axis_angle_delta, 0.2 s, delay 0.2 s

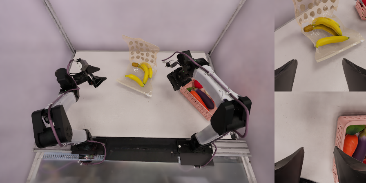R 322 -218 145, 32 12 -94, 58 -81 9, 52. L 361 242 216, 60 -80 -1, -80 -60 1, 80. Camera -121 16 838, 50 2 -87, 2 -100 -1

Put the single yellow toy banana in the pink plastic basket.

right position: -1.0 5.7 0.7; rotation: 0.79 -0.58 -0.22 3.5; gripper: 5.2
left position: 0.0 0.0 0.0; rotation: 0.31 -0.86 -0.41 0.1; gripper: 8.0
